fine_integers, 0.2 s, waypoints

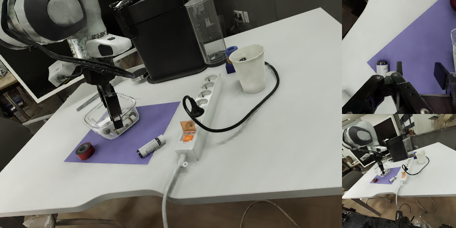R 459 -51 98, -16 17 -97, 77 64 -1, 52. Camera 35 -421 374, 76 39 -52, 21 -90 -38
45884,-5077,9836,-12375,-26498,-1258,5168

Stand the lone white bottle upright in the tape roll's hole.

46153,-10394,9585,-11569,-25365,-2269,4365
